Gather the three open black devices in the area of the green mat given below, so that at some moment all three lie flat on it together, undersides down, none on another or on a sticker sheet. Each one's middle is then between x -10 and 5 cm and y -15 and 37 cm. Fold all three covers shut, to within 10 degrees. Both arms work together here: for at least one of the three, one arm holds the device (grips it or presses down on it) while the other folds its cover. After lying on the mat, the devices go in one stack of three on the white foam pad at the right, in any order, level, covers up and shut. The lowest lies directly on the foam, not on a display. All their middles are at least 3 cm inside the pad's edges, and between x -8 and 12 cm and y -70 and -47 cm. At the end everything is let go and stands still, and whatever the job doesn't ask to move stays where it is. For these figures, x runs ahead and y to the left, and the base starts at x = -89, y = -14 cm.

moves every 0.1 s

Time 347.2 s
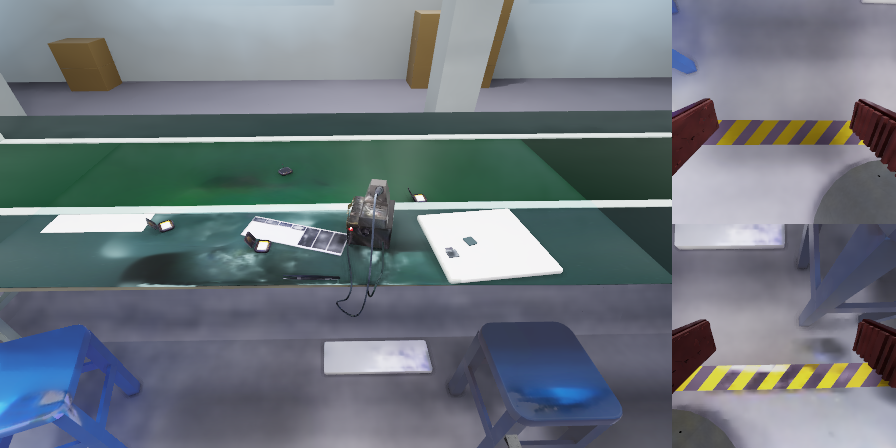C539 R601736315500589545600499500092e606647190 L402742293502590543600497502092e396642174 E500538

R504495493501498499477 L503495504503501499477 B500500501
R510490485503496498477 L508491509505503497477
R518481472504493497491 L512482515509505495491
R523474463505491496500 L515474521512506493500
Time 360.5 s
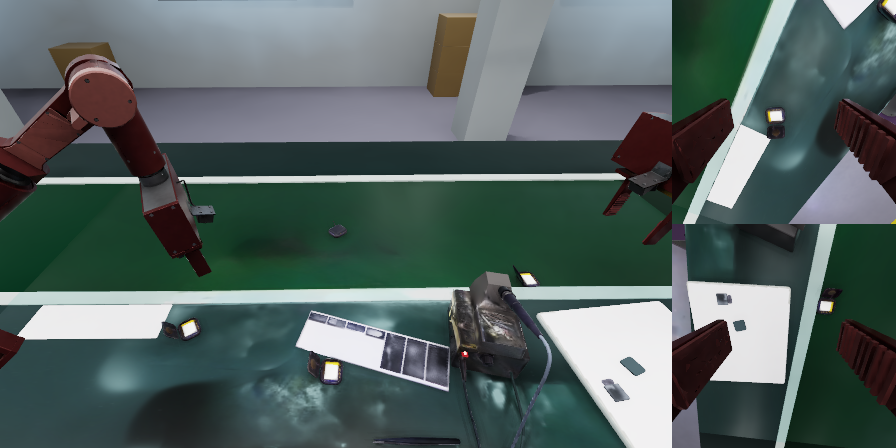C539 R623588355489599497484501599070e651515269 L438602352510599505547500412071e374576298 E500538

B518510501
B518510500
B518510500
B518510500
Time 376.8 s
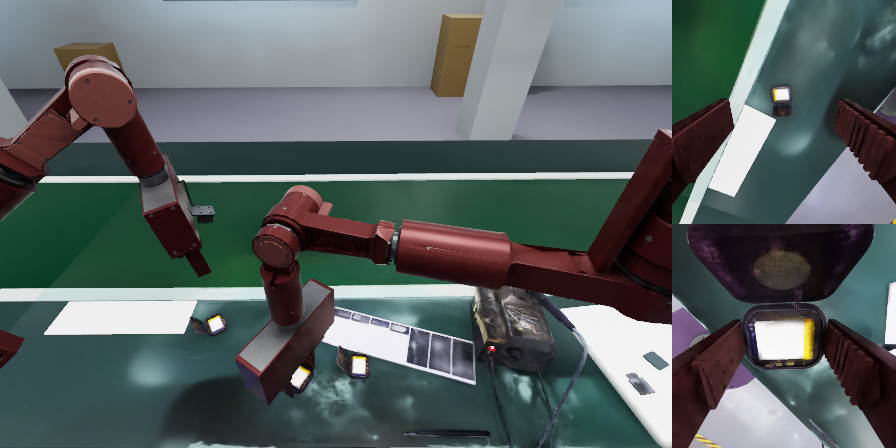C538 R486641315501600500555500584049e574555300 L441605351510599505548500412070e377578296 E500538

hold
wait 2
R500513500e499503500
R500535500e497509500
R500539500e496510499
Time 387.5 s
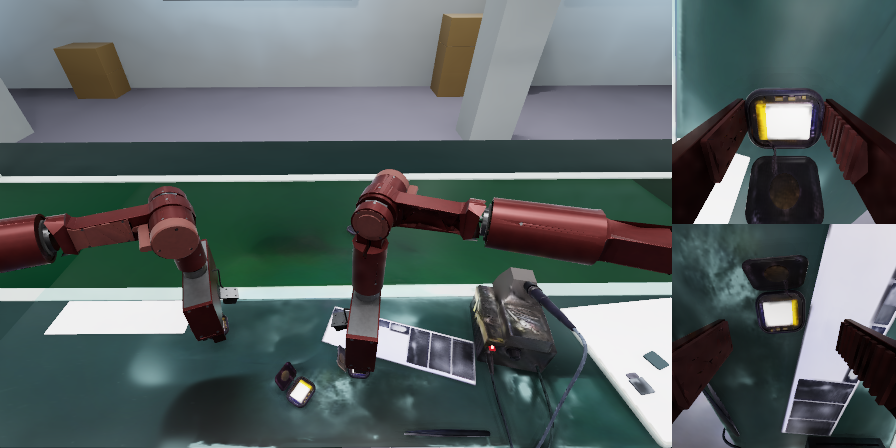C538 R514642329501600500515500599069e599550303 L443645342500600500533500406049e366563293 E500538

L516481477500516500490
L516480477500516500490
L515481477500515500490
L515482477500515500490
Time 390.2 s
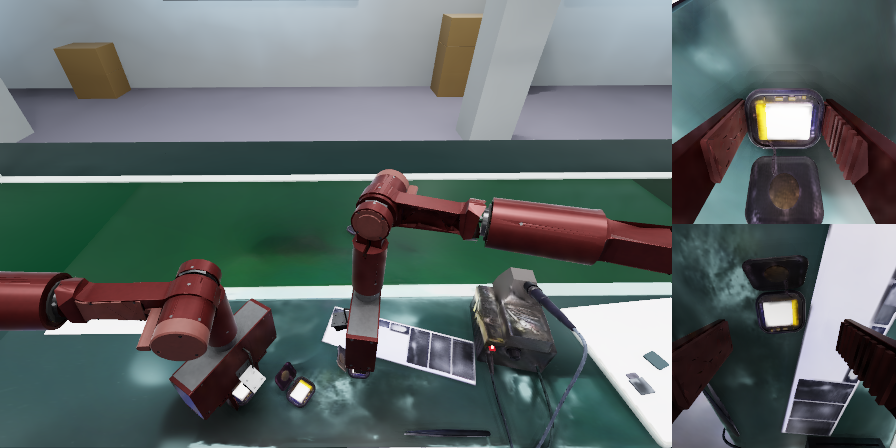C538 R514642329501600500515500599069e599550303 L460654315500600500448500415049e372569295 E500538

hold
L500502500
L500502500
L500503500
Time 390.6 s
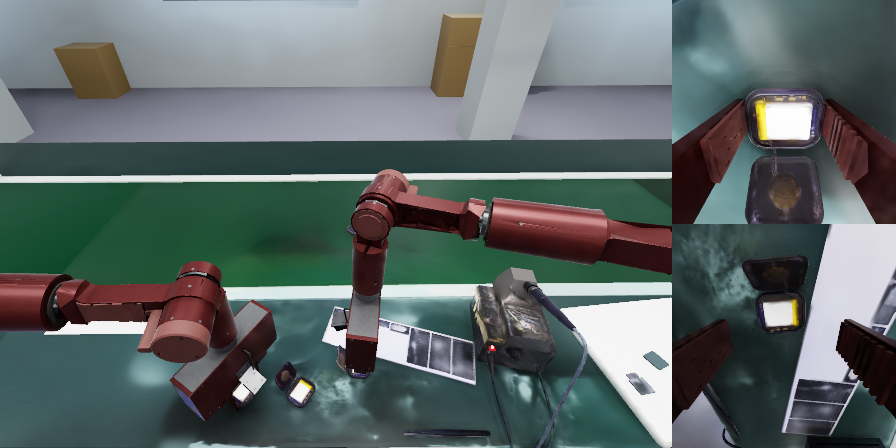C538 R514642329501600500515500599069e599550303 L460655315500600500448500415049e372570295 E500538

L500503500
Le500508499
L500502500e500508499
L500503499
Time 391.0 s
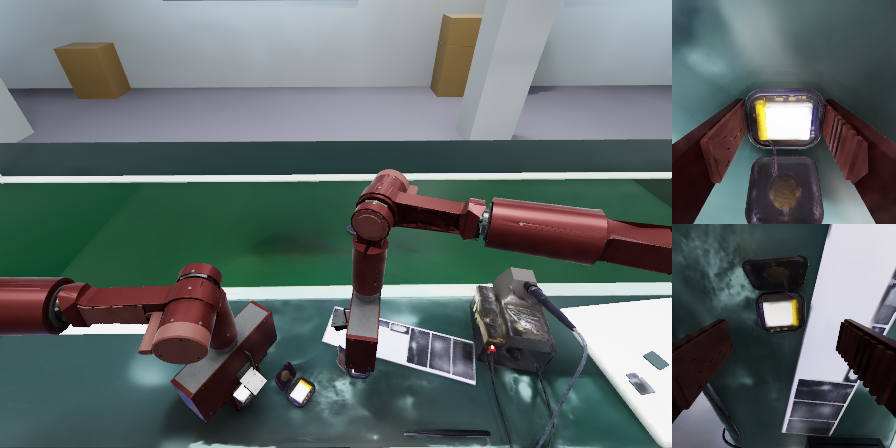C538 R514642329501600500515500599069e599550303 L460656315501600500448500415049e372571295 E500538

L500500500
hold
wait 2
L500500499500500500521
L500500500500500500521
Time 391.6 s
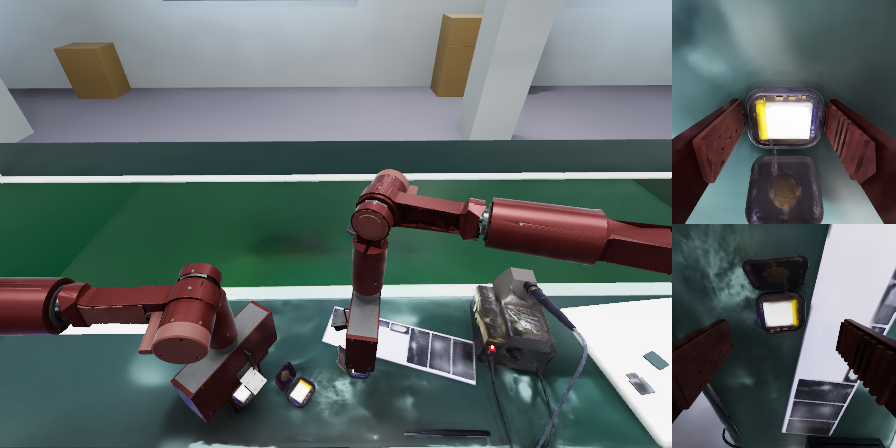C538 R514642329501600500515500599069e599550303 L460656316501600500448501415062e372571295 E500538

L500489500500500500515
L500478500
L506469505499500497500
L511465509497500495500
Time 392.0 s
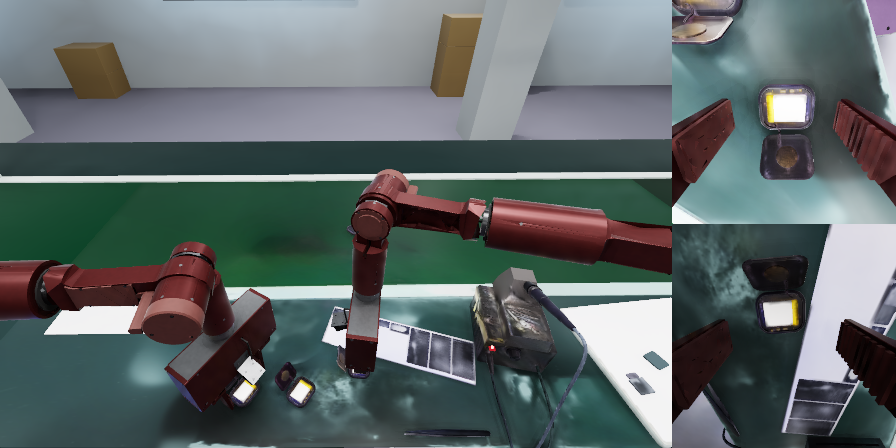C538 R514642329501600500515500599069e599550303 L462646316503600498448500415069e372568295 E500538

L518469515495500492500
L524475520494500489500
L519483516495499491500
L513488511496499494500
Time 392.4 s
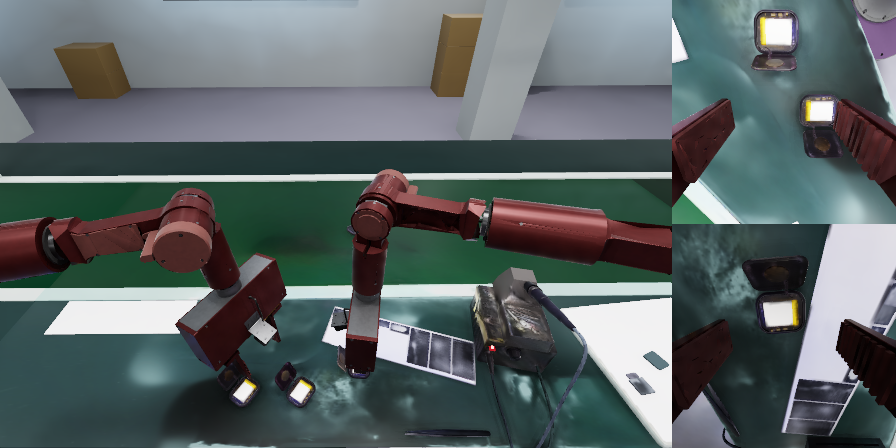C538 R514642329501600500515500599069e599550303 L469637323515598491448500414069e373566296 E500538

L507494505498500497500
L502498501
hold
hold
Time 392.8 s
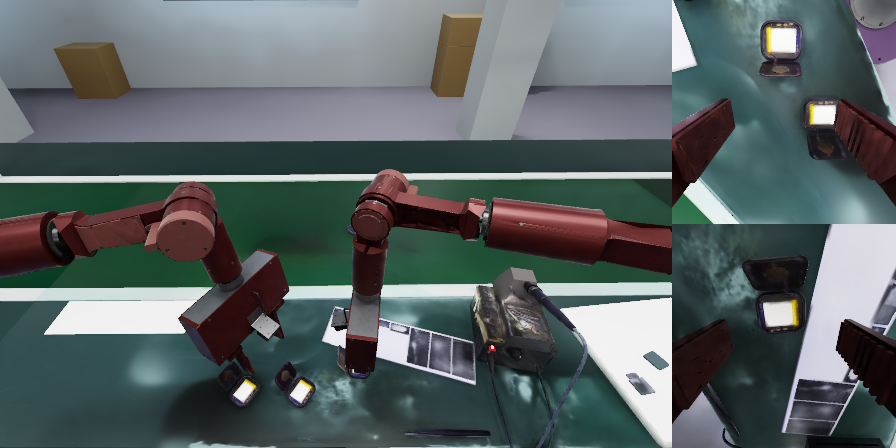C538 R514642329501600500515500599069e599550303 L470636324517598490448500414069e374566297 E500538

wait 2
L501501499498500499500e500501500
L502503497494501497500e500503500
L503504494489501494500e500506500
L507503493484501490500e500508499
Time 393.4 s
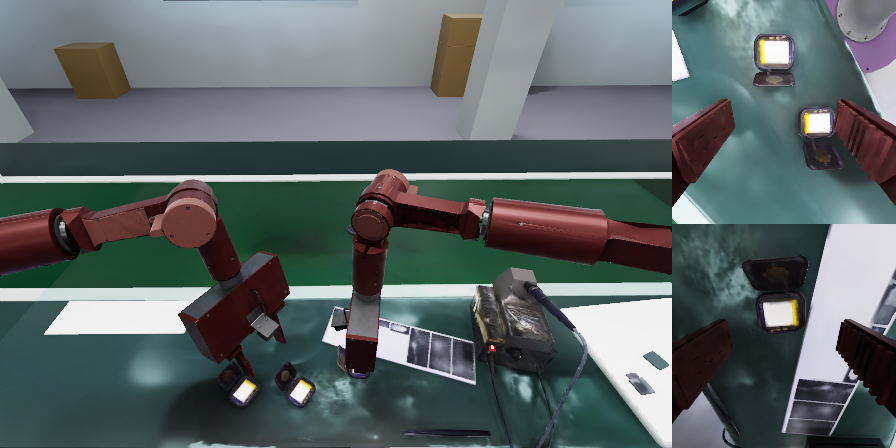C538 R514642329501600500515500599069e599550303 L472636322523595478446494416069e374567296 E500538

L511500494482501486500e500510499
L514495497482501482500e500512499
L517489503483499478500e500512498
L518483510485497476500e500512498
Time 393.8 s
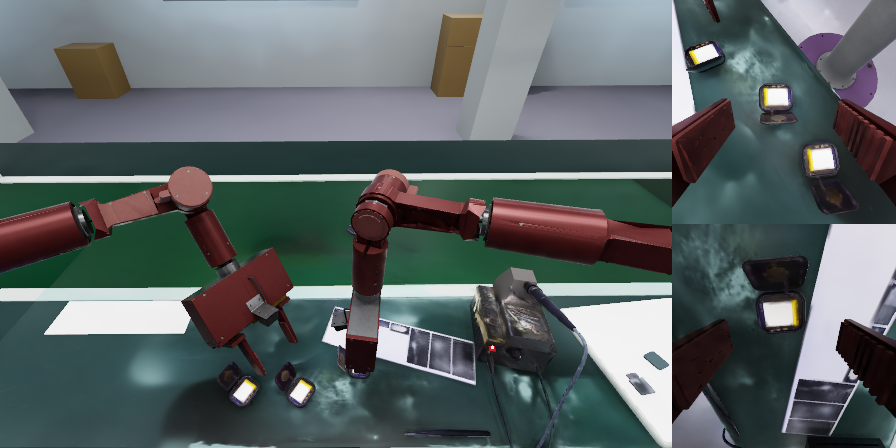C538 R514642329501600500515500599069e599550303 L478633322547576456442489419069e374572296 E500538

L516479517488496475500e500512498
L514478522491494476500e500511498
L510479523494494480500e500509498
L506483521497495484500e500507499
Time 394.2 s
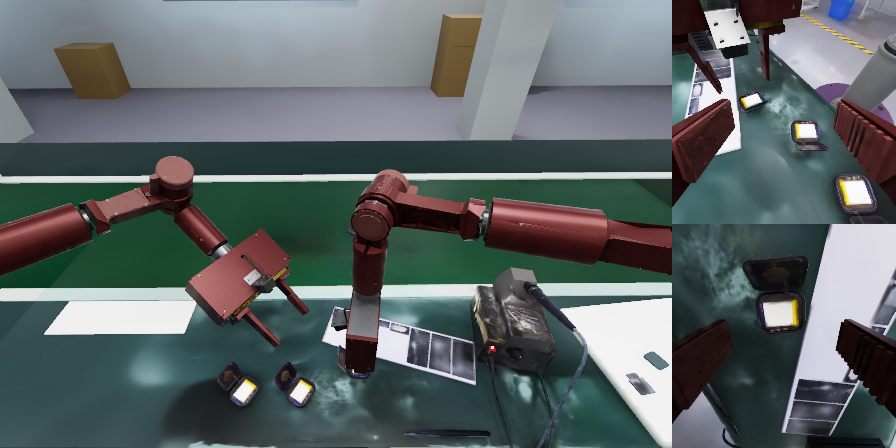C538 R514642329501600500515500599069e599550303 L483624331571552453446498416069e374575295 E500538

L503490514498496490500e499504499
L501497505499498496500e499502499
hold
hold
